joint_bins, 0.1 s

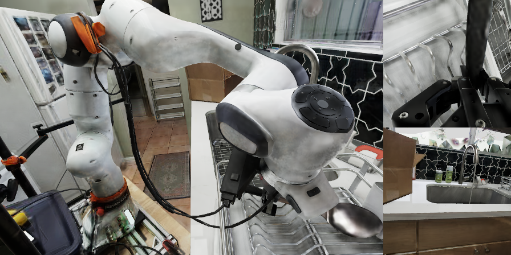R joints -30 13 -46 -114 35 105 -21, 240 -478 312, 33 32 -89, 87 25 42, 16. Camera -119 -630 707, 60 67 -44, 70 -70 -12

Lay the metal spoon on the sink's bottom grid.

129 127 128 127 127 130 129 1
